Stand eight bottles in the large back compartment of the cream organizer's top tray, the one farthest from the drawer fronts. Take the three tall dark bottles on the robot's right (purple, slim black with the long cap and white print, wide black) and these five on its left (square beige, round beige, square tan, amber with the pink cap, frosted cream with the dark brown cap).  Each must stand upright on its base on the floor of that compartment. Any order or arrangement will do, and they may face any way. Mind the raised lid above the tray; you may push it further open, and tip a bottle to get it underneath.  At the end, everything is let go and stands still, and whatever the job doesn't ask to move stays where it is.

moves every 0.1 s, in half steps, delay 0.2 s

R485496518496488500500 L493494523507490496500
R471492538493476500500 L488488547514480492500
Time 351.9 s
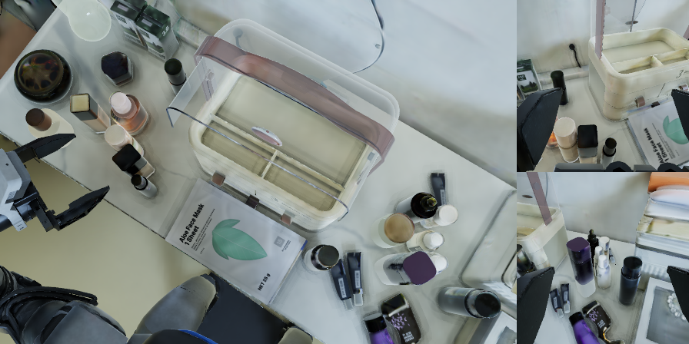C578 R559651217515524596599504484082e528665160 L446655287579528555558494419082e416674242

R448490573487458498485 L480476579525464487500
R432492594485450498485 L474470597531452486500
R424504610487450498478 L474462601534442487500
R423520613488456500485e560474546 L478458599532438491500
R429534603490470503482e539482535 L483450589531436498500e555508553
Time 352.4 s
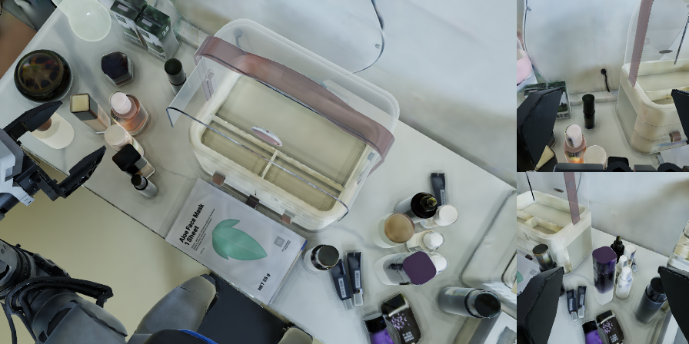C578 R550648229494530595600500507066e537662164 L443650300567511573574499433082e423678249

R433534595495478503489 L487446580529434501500e555500549
R438532591502488503483 L496442563526434505500
R439538590501492502488 L503440552525434506500
R435546590505496504482 L503446533522434510500
R430552590506500506488 L508452521518434510500
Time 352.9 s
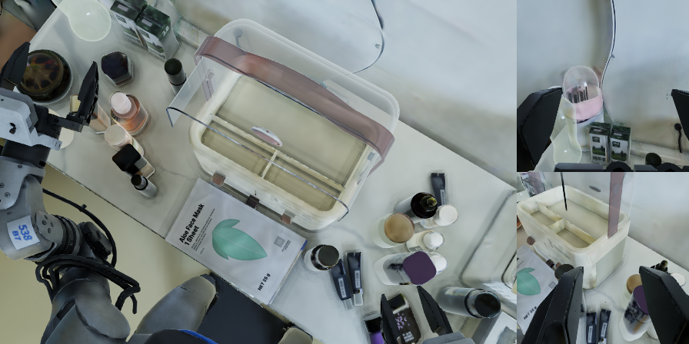C578 R537655251478534591597500524038e546661175 L440640319523491597597506477082e436680260

R432548582509504504484 L511456498519434512500
R437544570510504501490 L515460482521434511500
R445530556512506500489 L517474458523438514495
R450518549515506498493 L516480441525440515495
R451498543520504498493 L519492426527446519495
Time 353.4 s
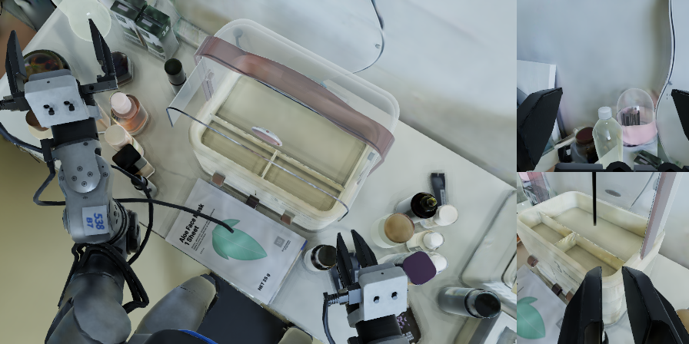C578 R523665268478528593597504522013e545671189 L441633321475480595595514528081e447679266

R452484540524504497500 L520500416529452518500
R447460541532504499496 L525514413528468516500
R440444540538506501500 L528522414530480512500
R441434537540504502500e473514549 L529530420528496509500
R444432535542504501500e476508547 L530530426529506506500
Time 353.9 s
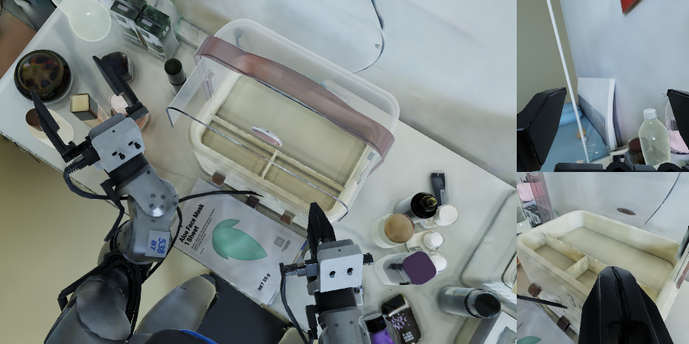C578 R513665278482514597598502518000e538679198 L445637306448461576576522562076e449685256

R453436530540500502500 L528538437523516500494e464518396
R455438527539498503500 L525546444520522495494e460506398
R465440523539498503500 L516558456513526487500
R466438525539496503500 L512566465510532482500
R471442522537494504500 L501586486494536471500
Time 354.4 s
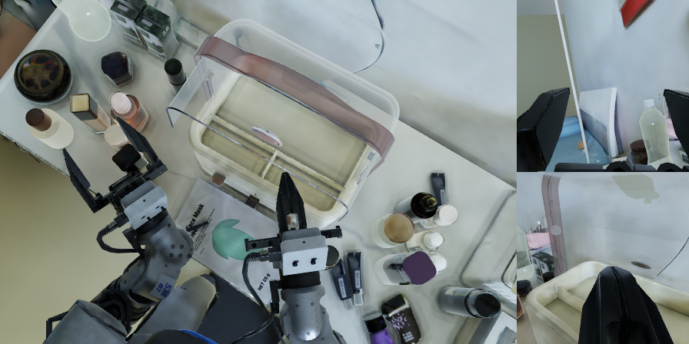C578 R504654286485488598599499515000e532681206 L449649293455450574577520561070e440690234

R474446518534494503500 L492598498484536465500
R482460509524494502500 L486600515467528459500e487484454
R487470501516496500500 L486594527456520457500e504492463
R491478496509496499500 L496572525452510459500
R491478493506498499500 L508554521453504465500
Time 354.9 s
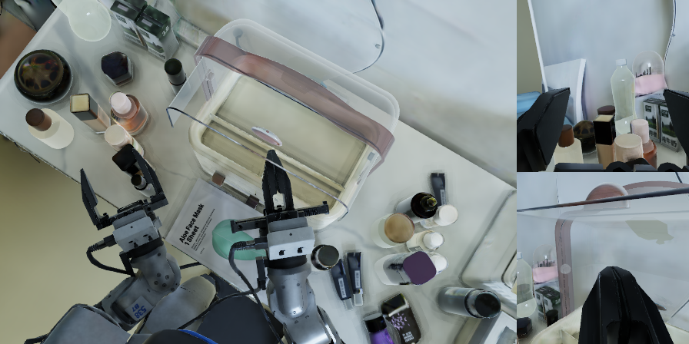C578 R500646291484470594599499516000e529681211 L447670291464469588591511540070e431685221

R490480494506496499500 L514536508460498472500
R491480493506496499500 L518526503466496478500
R493484497505498501500 L511510498481498488500
R496488498 L506500499491498493500
R497494499 L501494497
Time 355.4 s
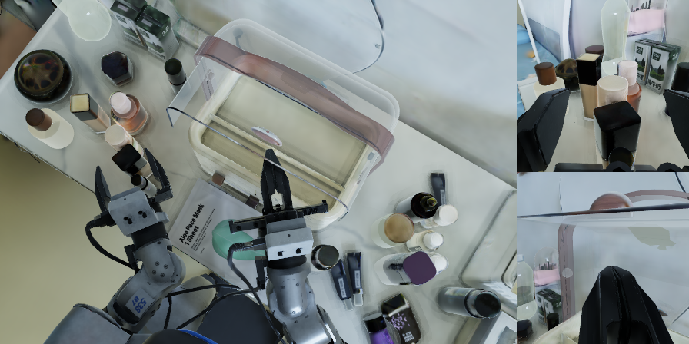C578 R500645290483468593599498517000e529681211 L449682294462506592593503537070e437688219

R499498498 L502492499
L502492499
L502492499
L502492499
L502494499
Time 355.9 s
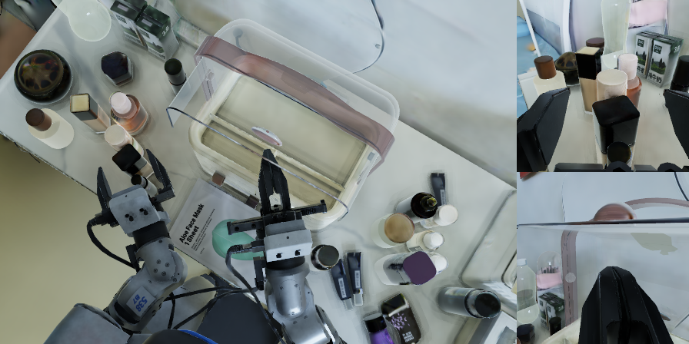C578 R499644290483467593598498517000e529681211 L449682294462509592592504538070e438688220

hold
hold
hold
R502490503 L495518512500496500500
R504480507 L492536521500492500500
R505470509 L487552524500492500500
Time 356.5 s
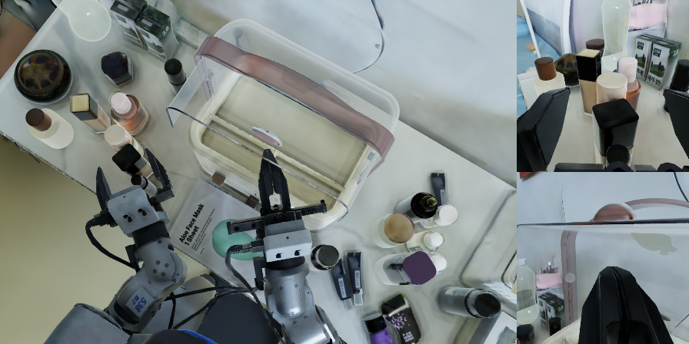C578 R499643290483467593598498517000e529681212 L449681294462509592592502538070e438688220

R506470510 L486556523
R507470512 L487546517
R507472512 L490536515
R509474511 L492522510
R508468509 L495514508
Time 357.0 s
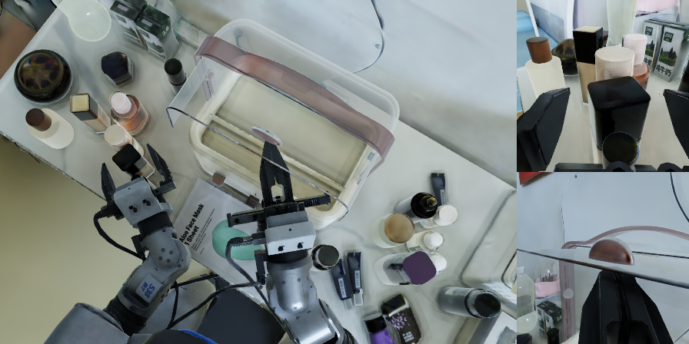C578 R500637292483467593598497517000e529678217 L448691298458509590591502542070e439689221

R507466508 L496506505501500502478
R506466506 L497502502501500502478
R505480504 L497500502501500502468
R504490502 L497500502501500502479
R504496502 L497500502501500502487
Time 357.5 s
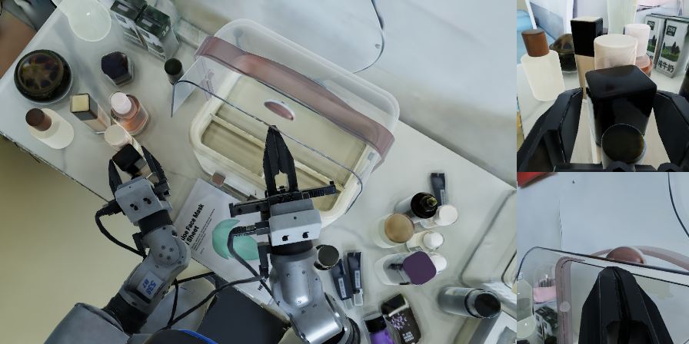C578 R500632294483467593598498517000e530676221 L447694299458509590591502542046e439689222

R504496502 L496500500500500500487
R504496502 L497500499500500500487
R504496502
R503496501
R504508484 L501486497
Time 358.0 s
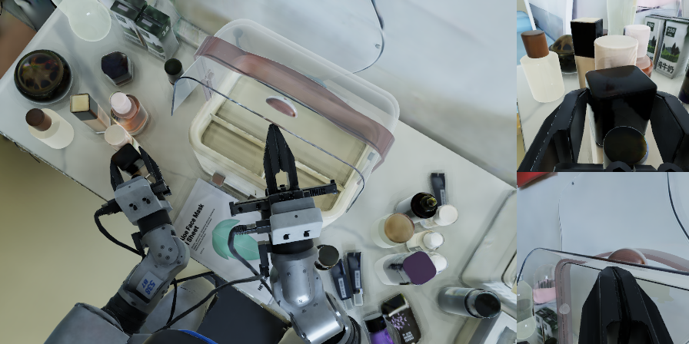C578 R501631294483467593598498517000e530675221 L447694299459509591591502541042e439689222

R507518468 L501472495
R506528452 L502452496
R504534449 L503442498
R499520463 L504458500
R496506481 L504478500
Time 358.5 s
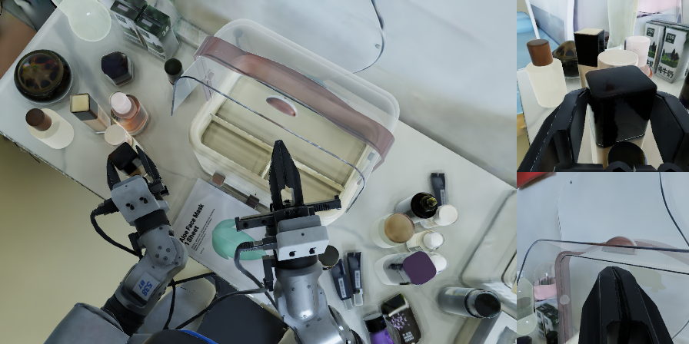C578 R502634289484467593599499516000e530678217 L447689299458509591591503541042e439689222

R494502494 L502492499
R496506498 L501494502
R497506499 L503494501
R497508499 L503494501
R497506499 L501496502
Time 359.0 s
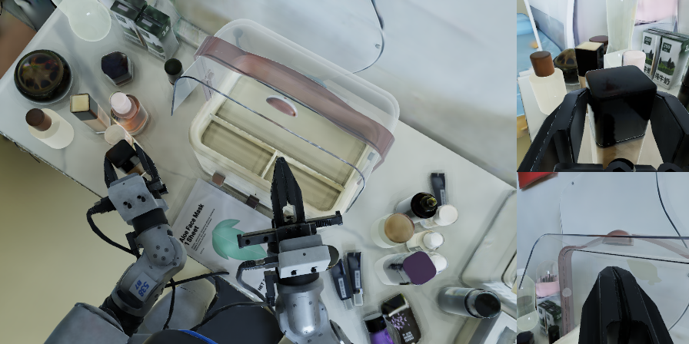C578 R502635286484466593599499517000e531679213 L447686299459509591591503541042e439689223

R499504498
hold
hold
hold
hold
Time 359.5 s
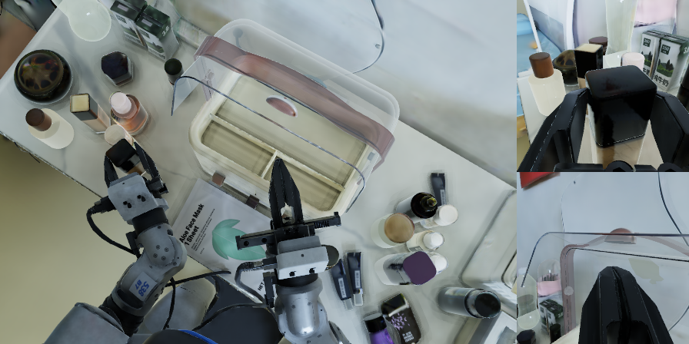C578 R502636285483466593598499517000e531680212 L447685299459509591591502541042e439689223

R515518486497506499500 L498498497501506502490
R531534470495512499500 L498498492501510502490
R553550452492520498500 L500494493503514501490
R563552442492524498500 L506488499506516499490
R566546442493526500500 L515486502506516499490
R562534447496524500500 L522484506506516499490
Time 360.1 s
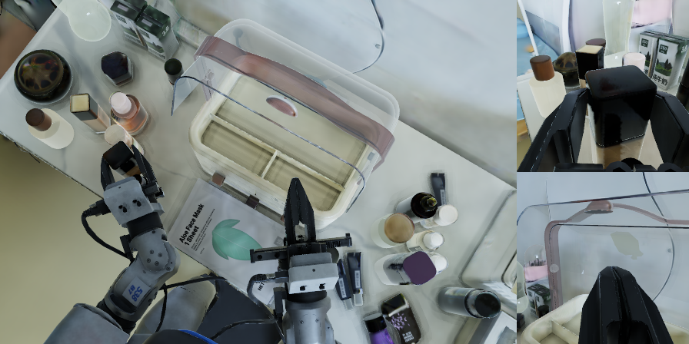C578 R509645280491473596600498509000e532681202 L447685298463507593593503536042e436688221

R564532448496526500500 L536484509505516497490
R572536445493528500500 L545482513506516499490
R588546433489536502519 L552478513506520499490
R603554423487540501519 L552474513508524502490
R604558413485548502535 L540466509511528503490
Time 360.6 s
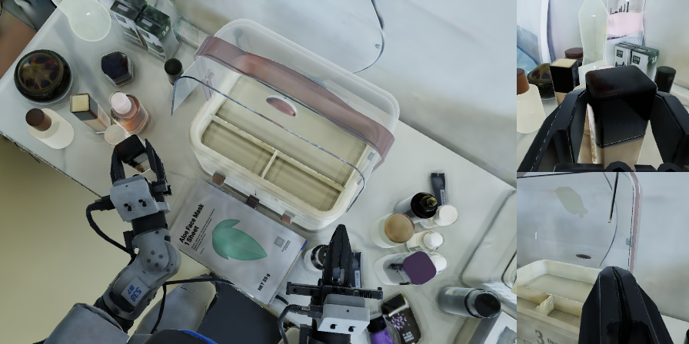C578 R525658268512484598599499487002e530679180 L453681300475503597597500525042e434688223

R600558410485554502523 L530462503513532502490
R589556415487554505527 L514450492517540501490
R583560420487552505516 L501438486521544499490
R575560434488548507509 L494420478526550496490
R572562445486546508500 L494410474530554492490
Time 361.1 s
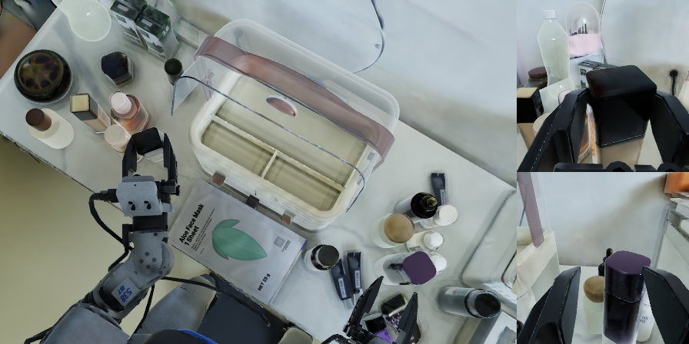C578 R546673251547498588588499453048e521673163 L460674301500494600600502500042e429685225

R576564459487544510500 L497406472531554489490
R581570468487544510500 L500406469530550487490
R577568477488542512500 L519420470524546486490
R570564481488540512500 L534434471519544489490
R544542483492524510500 L565448473514548489490
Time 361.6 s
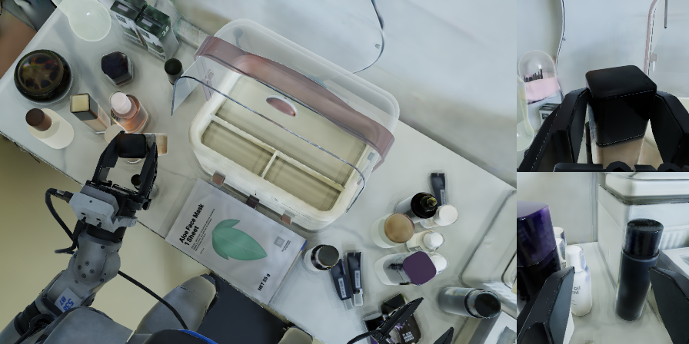C578 R564686242573508567568498427053e517675165 L460658295538476590592502462042e415673221

R521524488494512506500 L588454471513552490490
R506510490 L596468485506544494490
R501504495 L592486499498534501490e511510596
R501502495 L592502522491520508490e525510608
R501502497 L593514535484512512490
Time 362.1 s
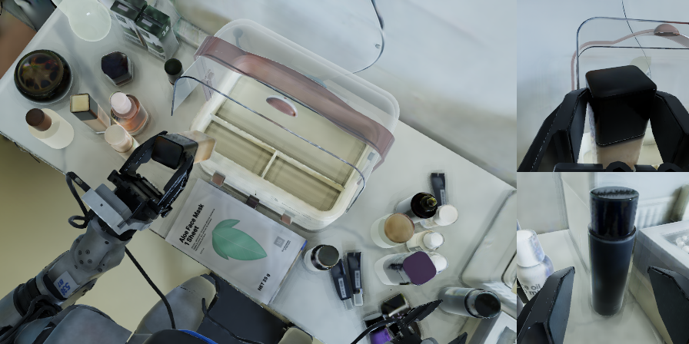C578 R571692240581514557557498418053e517679170 L477647290565463567572502431042e414673233

L597534545478504518490
L601550545474502523490
L596556541477500523490
L590556537477500523490
L585554533481498523490
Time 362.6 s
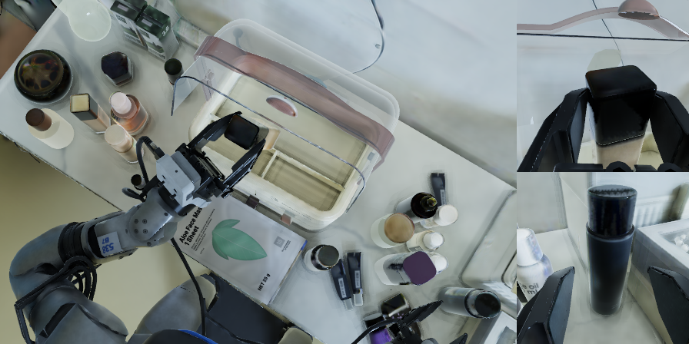C578 R572693240581515556557498418053e517679170 L500647296574473562565501424042e426676256

L585548533483496522490
L589548533481496523490
L596548536481494523490
L588544531483494522490
L575538528485494518490
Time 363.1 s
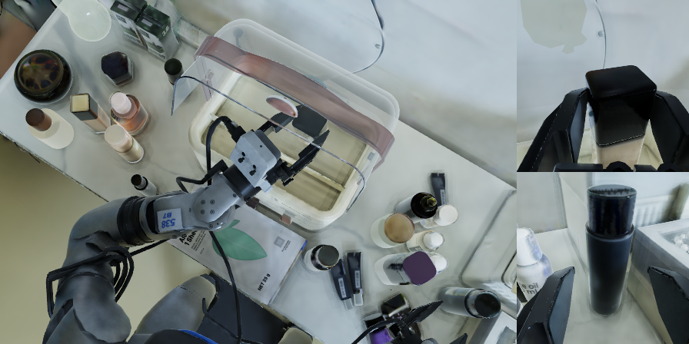C578 R572693240581515556557498418053e517679169 L521657302577493564564500423042e445677266

L549526524490494515490
L537514520493494509490
L517514513498494504490
L507514508
L500502507
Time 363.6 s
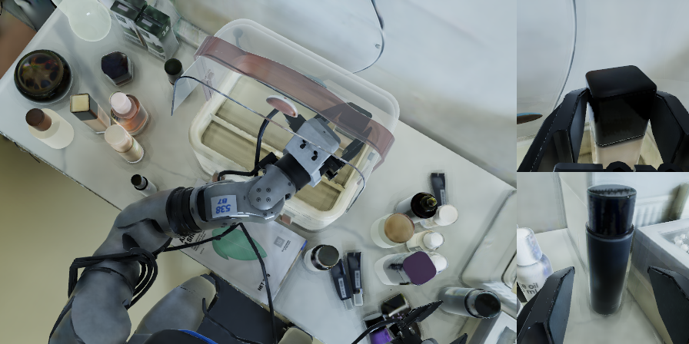C578 R572693240581515556557498418053e517679169 L535665305576509565565500424042e459676269

L499502505
L499502505
L499502505
L499502505
L499502505
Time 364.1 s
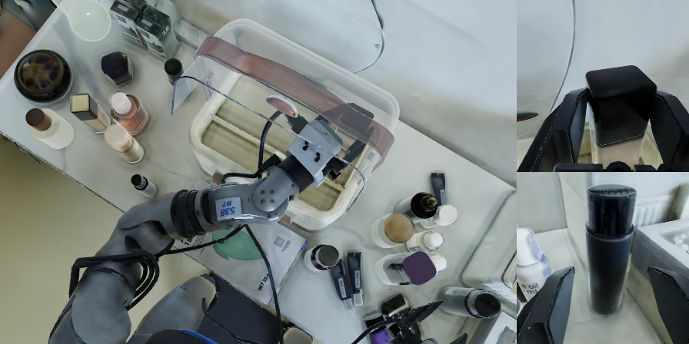C578 R572693240581515556557498418053e517679169 L535666305575507566566500425042e460676268

L499502505
L499502505
L499502505
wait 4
L498500501500500500514
L500502500500500500508
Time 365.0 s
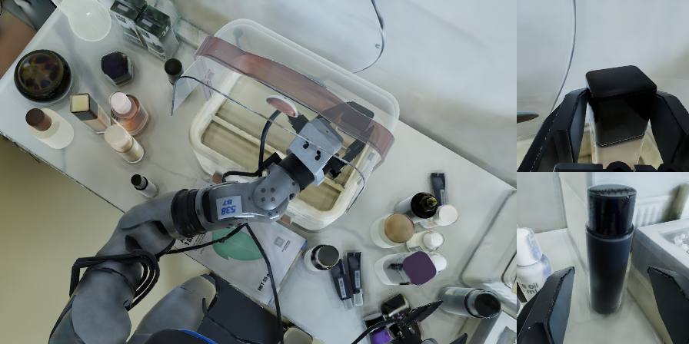C578 R572693240581515556557498418053e517679169 L535666306575507566566500425042e460676268

L500498500500500500505
L502486496
L502486496
L502488496
L502492499
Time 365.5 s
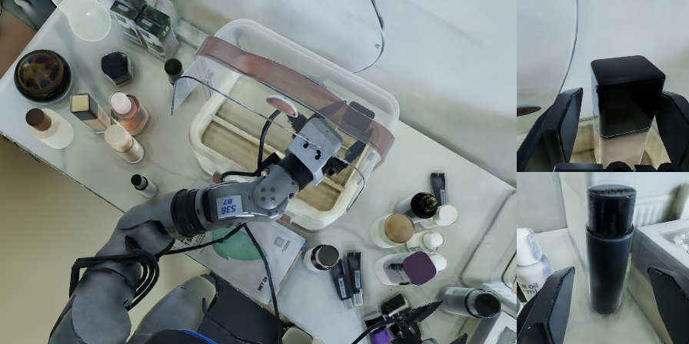C578 R572693240581515556557498418053e517679169 L535668306574510567567501426050e460677268

L491494489
L479496480
L468498477
L464500479
L450500486
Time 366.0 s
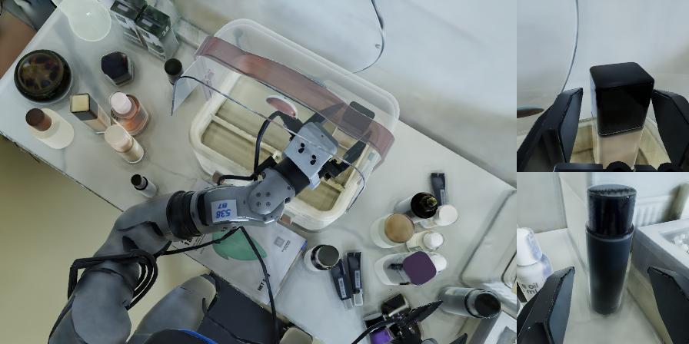C578 R572693240581515556557498418053e517679169 L533666304574507566567501425050e457677268

L437504491
L410506493498498501500
L394504491497496499500
L387500490497496499500
L389494489
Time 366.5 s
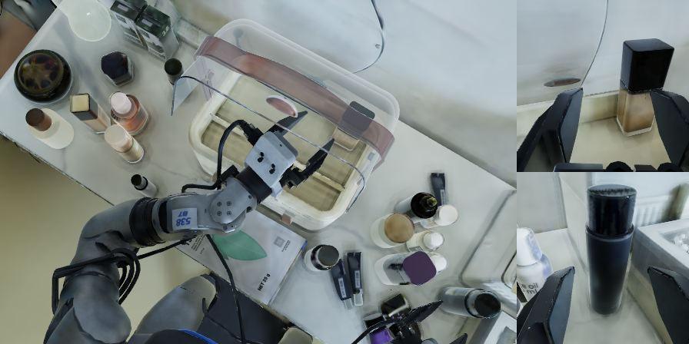C578 R572693240581515556557498418053e517679169 L518667302573509568568501427050e445678265

L404492492501496497500e413486447
L416490496e428486445
L419490501501496497500
L411496506500494500500
L405498508502494499500
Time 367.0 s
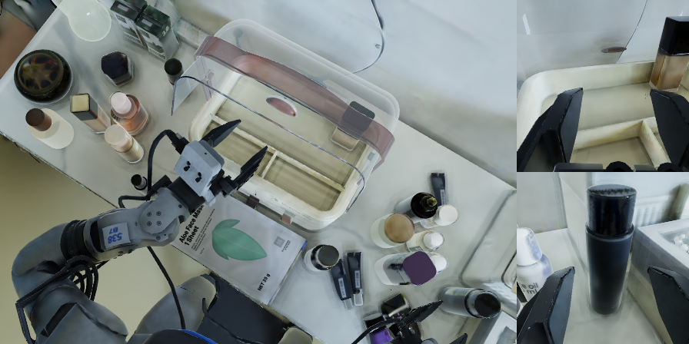C578 R572693240581515556557498418053e517679169 L496669300571512570570500429050e424675254

L398500509502494499500
L391508509504494500500
L384514508505492501500
L379524504504490502500
L376532499503492505500
